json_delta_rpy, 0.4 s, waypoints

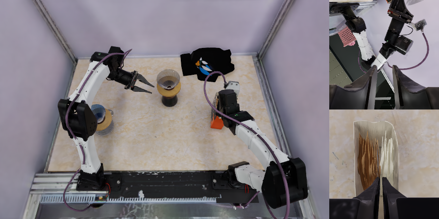R 310 -273 122, 75 -15 -64, -19 -98 0, 6. L 332 57 264, -15 -85 -51, 78 -42 46, 22. Camera -157 -31 955, 49 3 -87, 0 -100 -4

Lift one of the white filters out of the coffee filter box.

{"right": {"position": {"x": 11.8, "y": -3.2, "z": 2.4}, "rotation": {"roll": 0.0, "pitch": -0.1, "yaw": -0.1}}, "left": {"position": {"x": -0.2, "y": 0.0, "z": 0.0}, "rotation": {"roll": 0.0, "pitch": 0.1, "yaw": 0.1}}}
